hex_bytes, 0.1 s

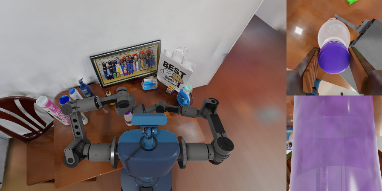R -120 1105 427, -85 50 -16, 18 -1 -98, 60. L -114 981 425, 1 100 0, 71 -1 70, 29. Camera 1219, 0 87 50, 100 0 0

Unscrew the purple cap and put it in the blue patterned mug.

800800800800800800B878008008008057FD7E1FFF
